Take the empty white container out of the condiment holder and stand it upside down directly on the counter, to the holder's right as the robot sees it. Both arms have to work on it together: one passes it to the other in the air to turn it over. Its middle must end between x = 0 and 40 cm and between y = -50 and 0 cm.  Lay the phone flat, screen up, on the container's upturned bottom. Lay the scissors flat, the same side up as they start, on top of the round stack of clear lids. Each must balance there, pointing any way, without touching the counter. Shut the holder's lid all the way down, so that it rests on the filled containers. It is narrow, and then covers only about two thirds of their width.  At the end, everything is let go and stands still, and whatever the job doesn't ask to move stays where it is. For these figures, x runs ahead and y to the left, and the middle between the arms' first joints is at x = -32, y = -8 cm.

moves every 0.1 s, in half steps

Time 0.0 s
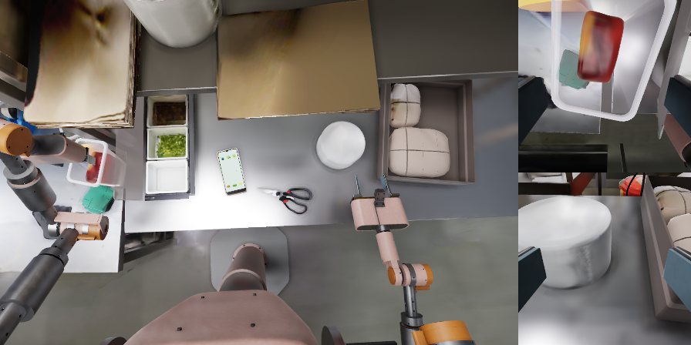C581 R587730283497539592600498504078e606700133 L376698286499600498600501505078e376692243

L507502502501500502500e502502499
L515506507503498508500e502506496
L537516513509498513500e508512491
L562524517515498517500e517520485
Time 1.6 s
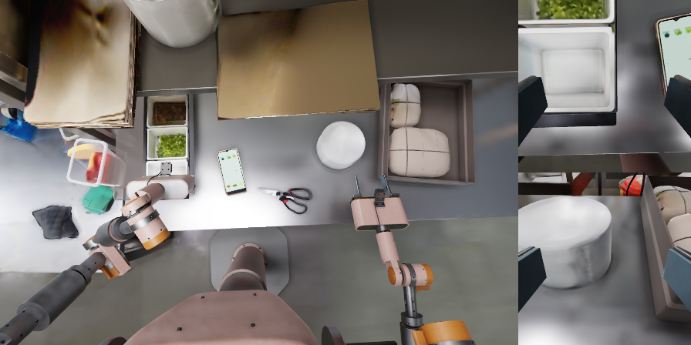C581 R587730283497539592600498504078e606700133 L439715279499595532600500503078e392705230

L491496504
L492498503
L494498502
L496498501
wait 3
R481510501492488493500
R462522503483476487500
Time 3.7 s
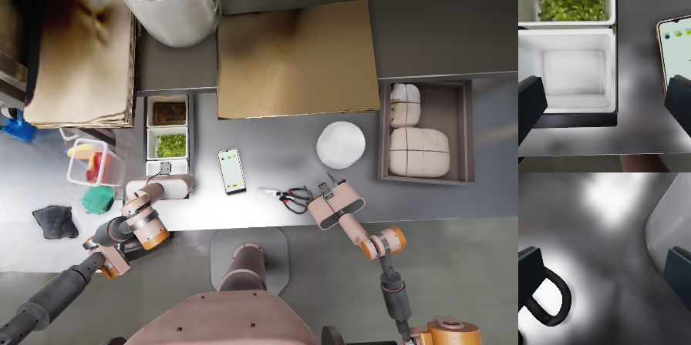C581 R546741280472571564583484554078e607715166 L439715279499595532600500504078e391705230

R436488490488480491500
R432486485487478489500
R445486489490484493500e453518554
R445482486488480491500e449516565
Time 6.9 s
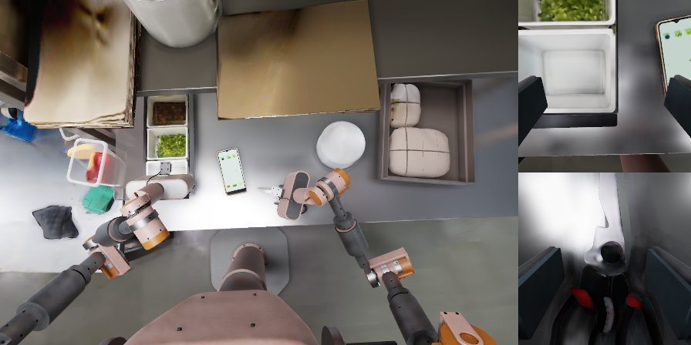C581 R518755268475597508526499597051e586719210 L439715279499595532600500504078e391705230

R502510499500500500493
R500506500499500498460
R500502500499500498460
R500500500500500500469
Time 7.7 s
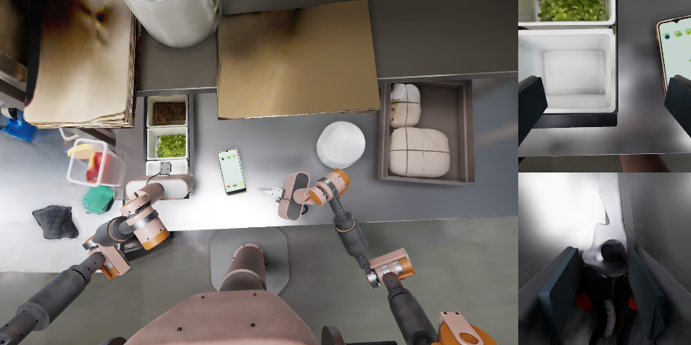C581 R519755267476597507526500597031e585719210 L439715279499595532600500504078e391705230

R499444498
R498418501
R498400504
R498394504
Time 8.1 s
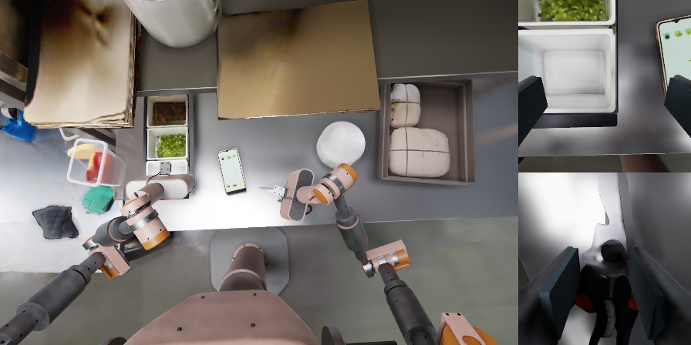C581 R520738267477597506526500597031e582717218 L439715279499595532600500504078e391705230

R495436504
R497480502
hold
hold
R523500521
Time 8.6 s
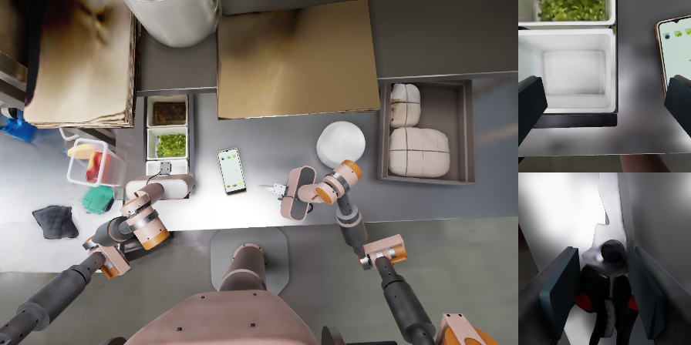C581 R519732268476597507525499597031e580715223 L439715279499595532600500504078e391705230

R544500540
R550500545
R552498547
R553498548
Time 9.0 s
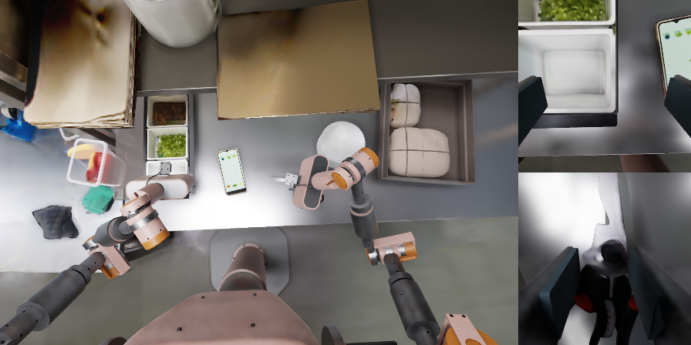C581 R529733277476597507525500597031e586714226 L439715279499595532600500504078e391705230

R552498547
R552498547
R554496550
R552498547
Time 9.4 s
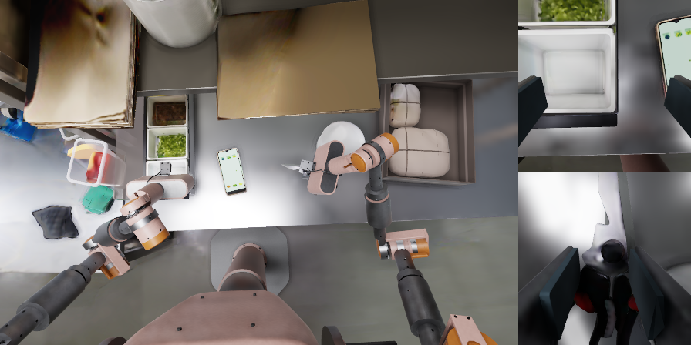C581 R540732286476597507525500597031e593711230 L439715279499595532600500504078e391705230

R552498547
R553498548
R552496547
R552496547
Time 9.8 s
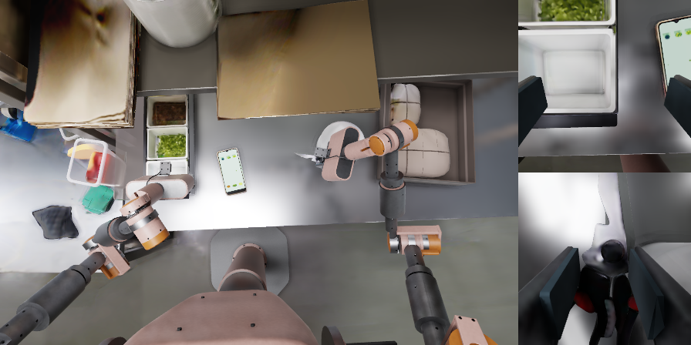C581 R550732296476597507525500597031e599708234 L439715279499595532600500504078e391705230

R553498548
R552498547
R552498547
R553498548
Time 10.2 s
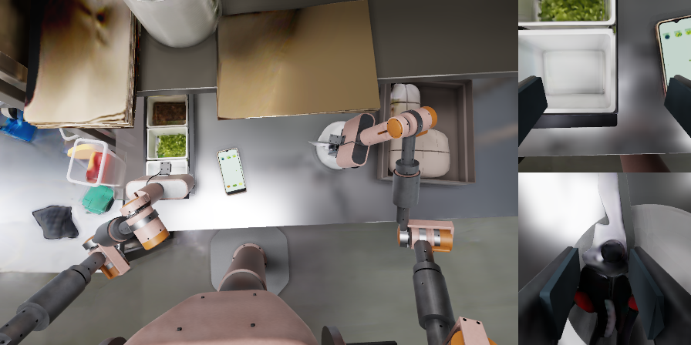C581 R561732306476597507525500597031e604704238 L439715279499595532600500504078e391705230

R552498547
R529508526
R508518507
R502516499
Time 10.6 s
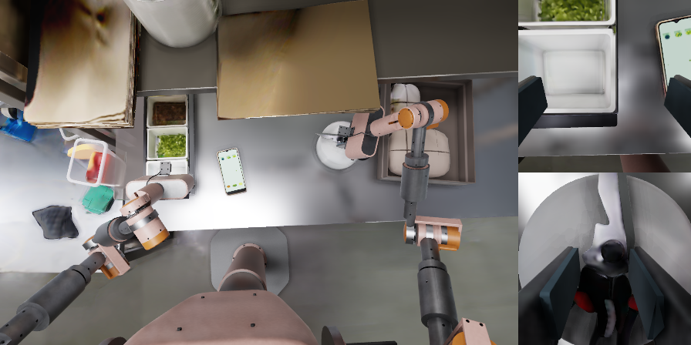C581 R566733311476597508526499597031e607702240 L439715279499595532600500504078e391705230

R500512500
R500506500500498500524
R500502500500498500524
R500500500500500500515
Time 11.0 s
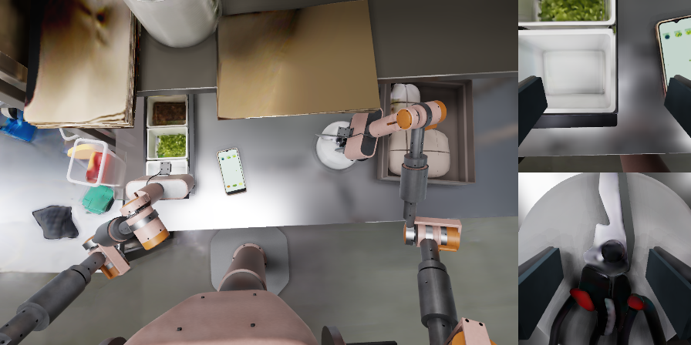C581 R566735311476597507525499597054e607703239 L439715279499595532600500504078e391705230

hold
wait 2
R501490502513500501500
R504478502527500503500
R506466498528500502524
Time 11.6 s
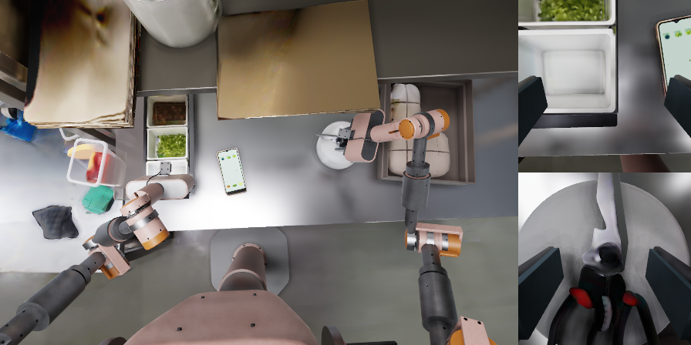C581 R566732311475595518525488596063e609705235 L439715279499595532600500504078e391705230

R506458495526500501524
R498446494526500501506
R490436493526500501500
R492460496514500502500
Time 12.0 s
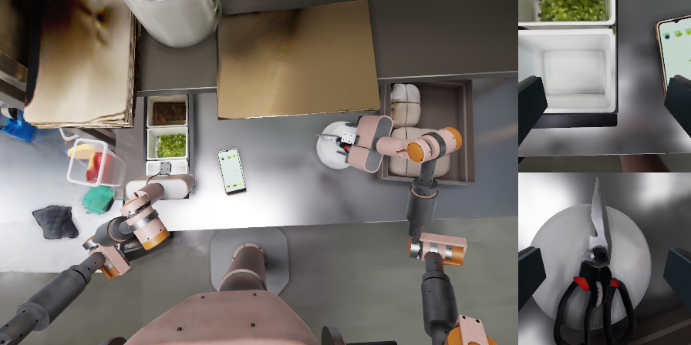C581 R565721310474590534525472593078e612706230 L439715279499595532600500504078e391705230

R499490498
hold
hold
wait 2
L502512503497498500460
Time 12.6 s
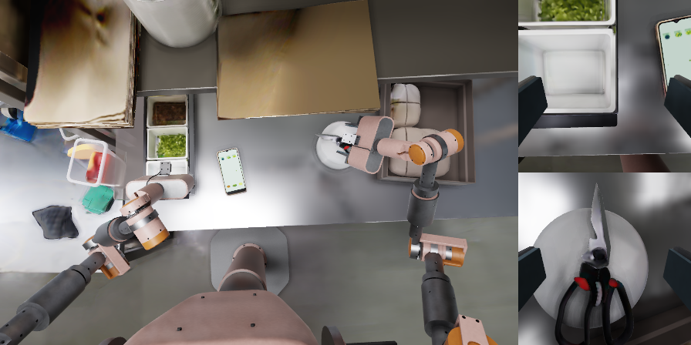C581 R565720310473590535525471592078e612706230 L439715279499595532600500504069e391705230

L504524505493500500460
L504528505490500500472
L503528508490500500487
L502522506492500499494
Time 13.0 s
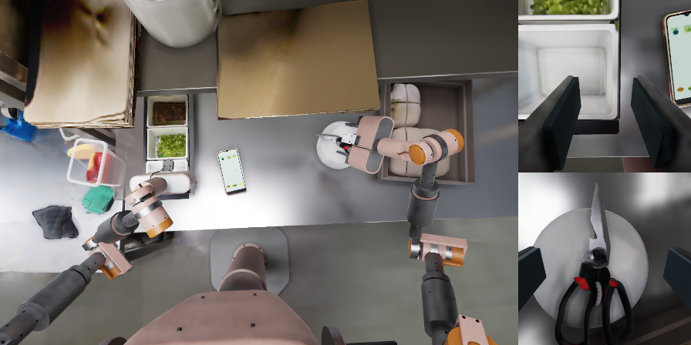C581 R565720310473590535525471592078e612706230 L439720281498596526600500504033e391706230

L504522505492500499500
L504524505492500499500
L504528505490500500500e489494508
L505528506490500500500e485492511
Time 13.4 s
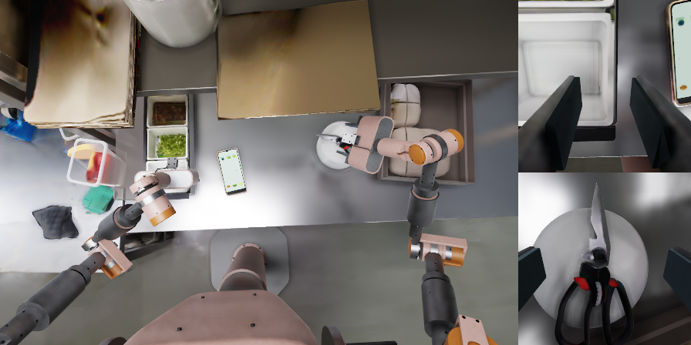C581 R565720310473590535525471592078e612706230 L441726281500598520600500503032e391706230

L502520506493500500500
L501520504494498499493
L502526503494500499493
L502528503493500500500
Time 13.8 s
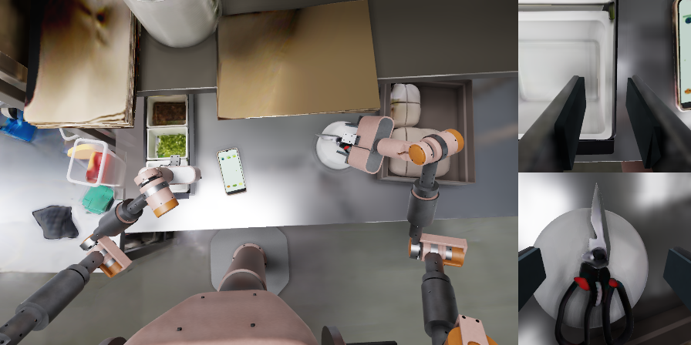C581 R565720310473590535525471592078e612706230 L441730283500599516600499504026e389705230

L501528502e484496505
L500528500e478498501
L497518500
L498510501500500500495
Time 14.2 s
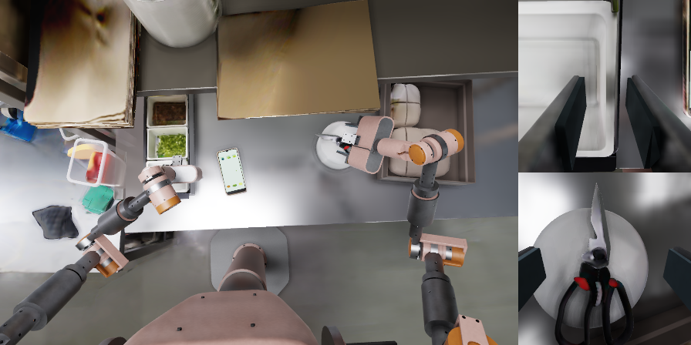C581 R565720310473590535525471592078e612706230 L441734283500599514600499504025e387705230

L500510500500500500495
L499508498500500500495
L499506498
L500504500500500500480
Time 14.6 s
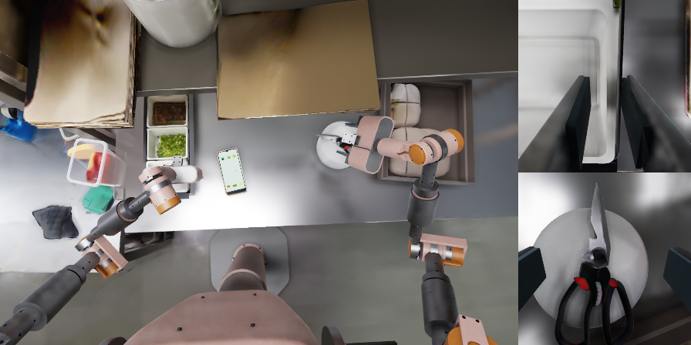C581 R565720310473590535525471592078e612706230 L441736283501599514600499504013e386705230

L500502500500500500481
L500500500501500502495
L500500500500500500495
L500500500500500500495
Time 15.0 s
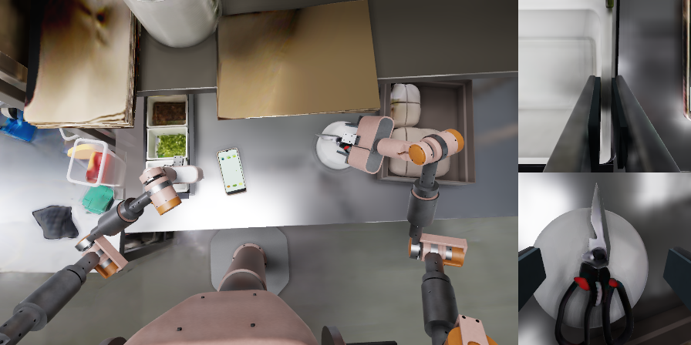C581 R565720310473590535525471592078e612706230 L441736283501599515600499504006e386705230

L500490500
L500480500
L500474500
L500470500
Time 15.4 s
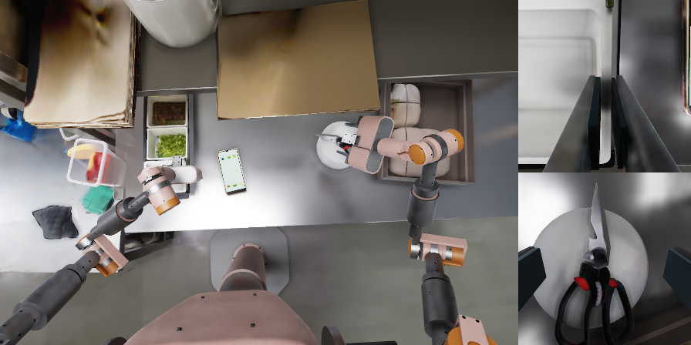C581 R565720310473590535525471592078e612706230 L441733282500599514600500504006e387705231

L500470500e498484521
L501474502e495484521
L501474502
L500472503
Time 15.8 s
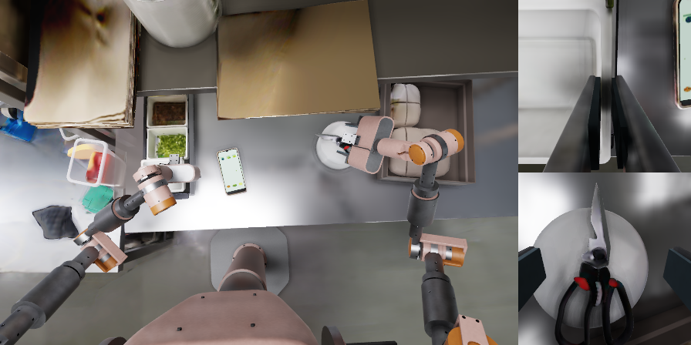C581 R565720310473590535525471592078e612706230 L441728282499599514600500504006e387702234

L501470502
L501470502
L506470501
L510470500e504480522
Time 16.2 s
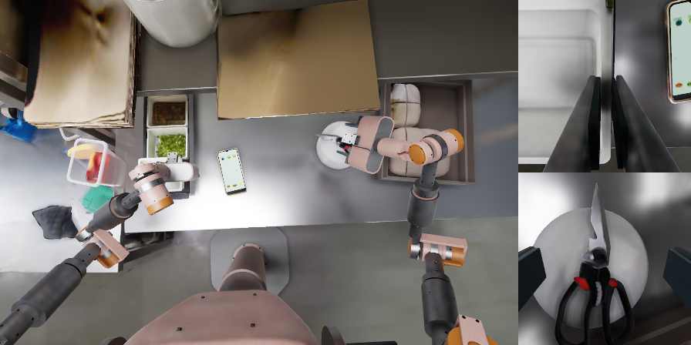C581 R565720310473590535525471592078e612706230 L441722283500599514600500505006e389700237

L512472499e502480523
L510472500
L512474499
L516474498
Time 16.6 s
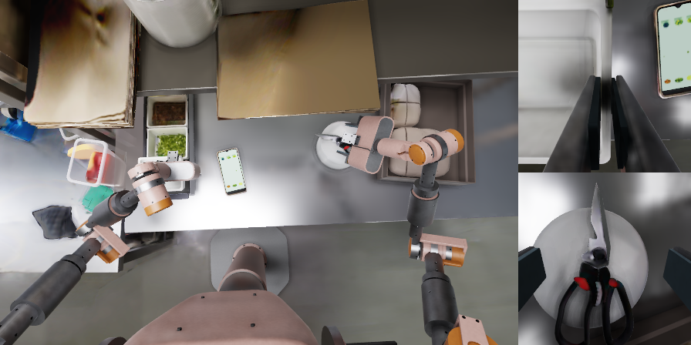C581 R565720310473590535525471592078e612706230 L443716282500599514600500504006e391697241

L518474497
L516474498e507478522
L510486500e496482518
L501496502
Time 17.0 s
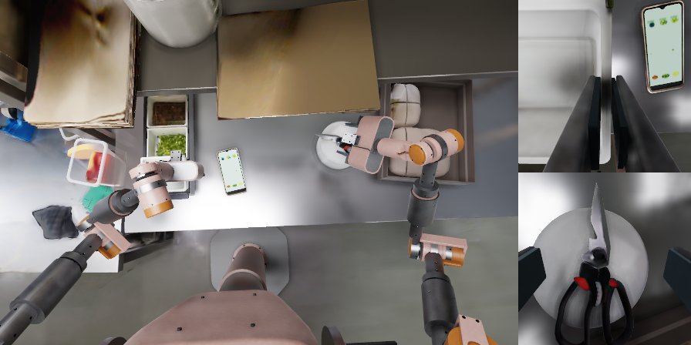C581 R565720310473590535525471592078e612707229 L446712282500599514600499504006e393694244

hold
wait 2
R486502495501510512500
R475502489502520523500
R460506480503522528500
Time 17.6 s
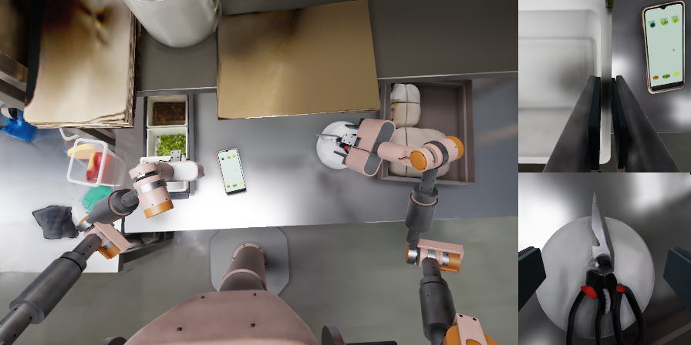C581 R563721309468586539538474589078e610710224 L446712282500599514600499504006e393694244

R452506475504520529500
R443506470502520530500
R438510466501520529500
R459506478502512516500
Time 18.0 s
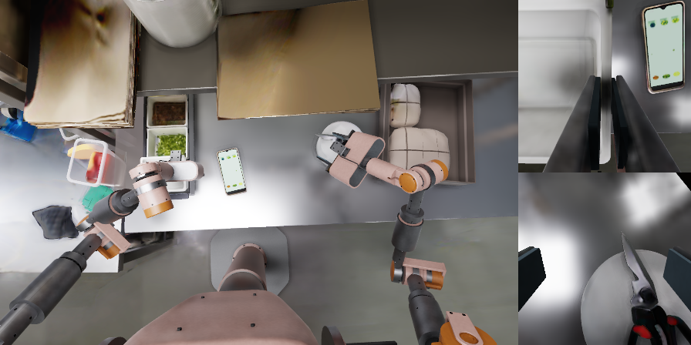C581 R551722304457578546554482582078e602716211 L446712282500599514600499504006e393694244

R462506478501512514500
R444504471501516522500
R453504473501512519500
R453504473501512519500
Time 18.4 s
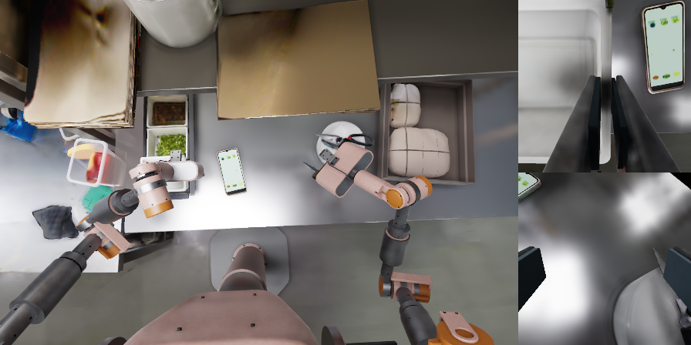C581 R542723299453571552565488575078e594720200 L446712282500599514600499504006e393694244

R442504468501516522500
R449504471500512517500
R449502468500512517500
R441500464503516520500
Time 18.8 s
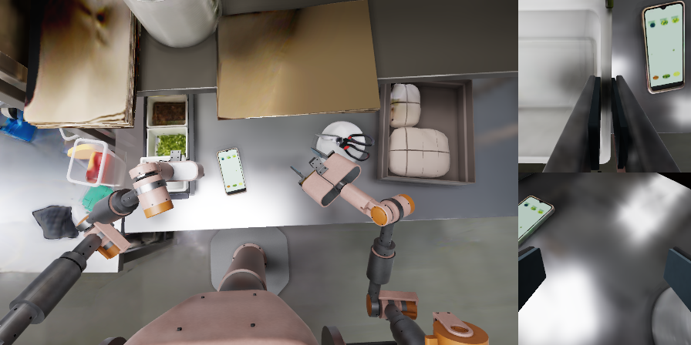C581 R531723294449564558574497568078e585721186 L446712282500599514600499504006e393694244

R448502466501514519500
R448500463500514520500
R443496463502516523500e471486412
R454498467501512519500e488486429
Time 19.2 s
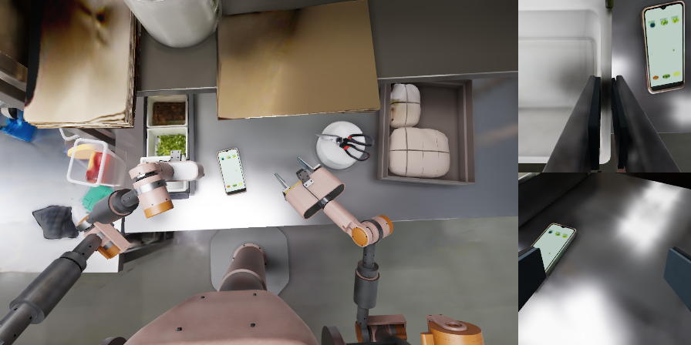C581 R520722287447555564580508559078e577719168 L446712282500599514600499504006e393694244

R453496463500512517500
R448490456502518523500
R461492467501512519500e493478436
R466490463500514520500e503476440
